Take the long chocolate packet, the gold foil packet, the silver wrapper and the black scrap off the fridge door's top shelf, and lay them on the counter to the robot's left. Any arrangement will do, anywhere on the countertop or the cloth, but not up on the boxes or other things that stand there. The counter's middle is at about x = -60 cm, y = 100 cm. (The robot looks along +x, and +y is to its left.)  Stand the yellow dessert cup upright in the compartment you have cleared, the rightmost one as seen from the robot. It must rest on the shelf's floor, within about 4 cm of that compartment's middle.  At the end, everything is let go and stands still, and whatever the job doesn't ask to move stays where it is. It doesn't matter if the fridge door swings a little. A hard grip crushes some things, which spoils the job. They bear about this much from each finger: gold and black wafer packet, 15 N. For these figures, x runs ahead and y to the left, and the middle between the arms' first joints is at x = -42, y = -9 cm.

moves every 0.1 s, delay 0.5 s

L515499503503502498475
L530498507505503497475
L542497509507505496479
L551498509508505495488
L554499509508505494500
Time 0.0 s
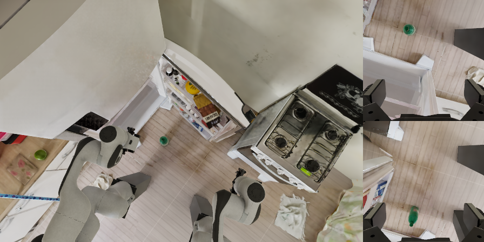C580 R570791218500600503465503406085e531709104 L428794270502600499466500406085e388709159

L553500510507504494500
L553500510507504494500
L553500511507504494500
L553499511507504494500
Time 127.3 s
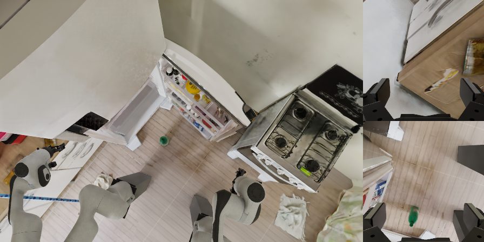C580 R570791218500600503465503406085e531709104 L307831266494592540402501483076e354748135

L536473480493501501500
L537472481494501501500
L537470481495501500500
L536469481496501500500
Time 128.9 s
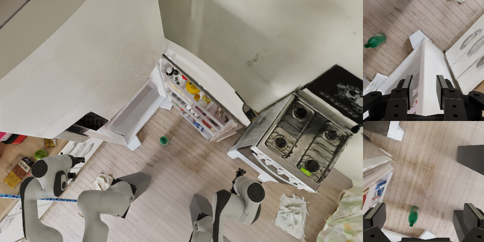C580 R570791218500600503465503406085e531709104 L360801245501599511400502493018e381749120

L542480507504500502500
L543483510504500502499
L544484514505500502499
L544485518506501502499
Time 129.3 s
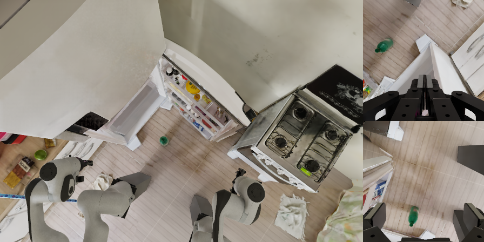C580 R570791218500600503465503406085e531709104 L374793243501599511400502495001e382752119

L544487522506501502499
L543489524506501502499
L543490526506501502499
L543491527506501502499
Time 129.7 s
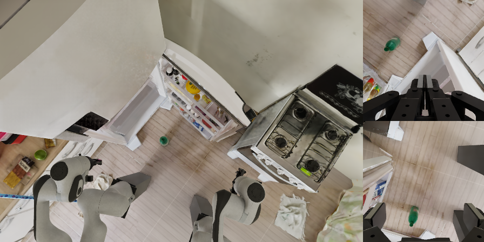C580 R570791218500600503465503406085e531709104 L387790245502599512400502498001e379751120

L544491528506501502499
L544490528506501501499
L545490528506502501499
L546488529506502501499
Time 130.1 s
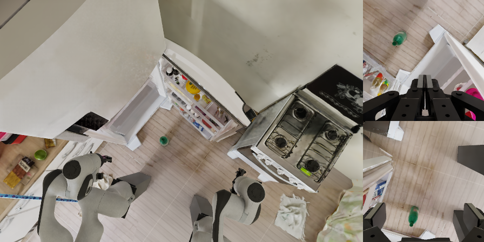C580 R570791218500600503465503406085e531709104 L400788251502599516400502502001e374746125

L546487529506502501499
L547487529506503501499
L549487528505503500499e500461541
L550487528505504500499e503462543
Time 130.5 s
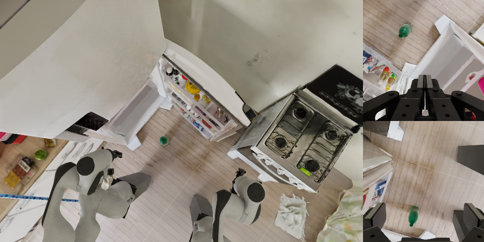C580 R570791218500600503465503406085e531709104 L413789258502598521400501506001e371737132

L552487527505504500499
L553487527505504500499
L553488526505504500499
L554488525504504500499
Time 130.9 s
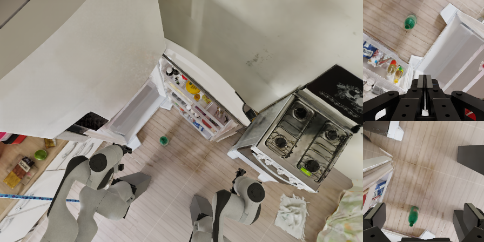C580 R570791218500600503465503406085e531709104 L425789265503597525401500511001e371727140

L555488525504505499499
L556488525504505499499
L557488525504505499499
L558489524504506499499
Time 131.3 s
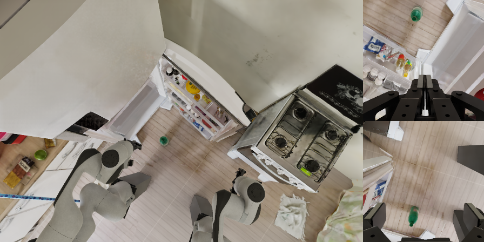C580 R570791218500600503465503406085e531709104 L438789271505596528401500517001e373718151

L558489523504506499499
L559489523504506498499
L560489522504506498499
L560489522503506498499
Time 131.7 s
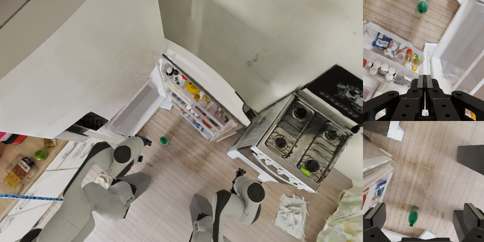C580 R570791218500600503465503406085e531709104 L450790277507595530403500523001e379710162

L561489521503506498499
L562489521503507498499
L562489521503507498499
L563489520503507498499
